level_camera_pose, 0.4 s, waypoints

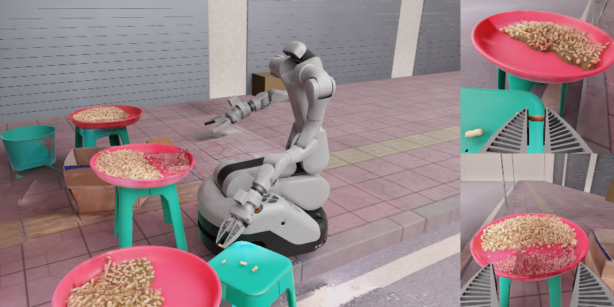R -108 609 2084, -87 35 -35, -37 -1 93, 119. L -31 850 1335, -55 58 -60, -77 -9 63, 24. Camera 1231, 0 34 94, 100 0 0
R473652771413535465463499593119 L492712584445558440423491563024

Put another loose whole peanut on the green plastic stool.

L514720578455562436418500558022
